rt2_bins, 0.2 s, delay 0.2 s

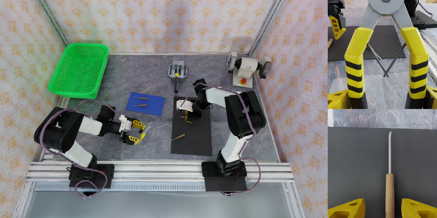R 276 -157 28, 0 42 -91, 100 -6 -3, 30. L 161 82 81, -17 -96 -20, -99 17 1, 61. Camera -187 -30 928, 49 0 -87, -2 -100 -1

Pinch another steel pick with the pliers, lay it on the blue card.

0 128 128 128 128 128 128 171 128 128 128 128 128 128 92
